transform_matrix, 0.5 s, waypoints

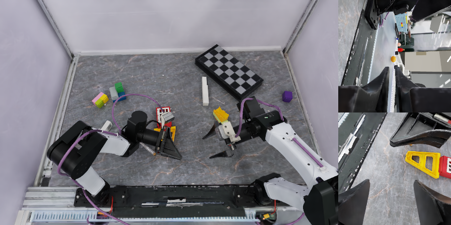R 137 -99 177, -23 90 -36, 93 31 20, 66. L 126 3 131, -25 -96 -12, -19 -8 98, 8. Camera -164 13 955, 49 3 -87, 0 -100 -3
right matrix: -0.290 0.930 -0.228 0.137 0.291 0.312 0.904 -0.099 0.912 0.196 -0.361 0.177; gripper: 0.066
left matrix: 0.950 -0.188 -0.250 0.126 -0.268 -0.077 -0.960 0.003 0.162 0.979 -0.124 0.131; gripper: 0.008

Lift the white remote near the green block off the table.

right matrix: -0.288 0.929 -0.230 0.137 0.290 0.314 0.904 -0.099 0.912 0.194 -0.360 0.177; gripper: 0.065
left matrix: 0.942 -0.281 -0.182 0.136 -0.238 -0.181 -0.954 0.039 0.235 0.943 -0.237 0.128
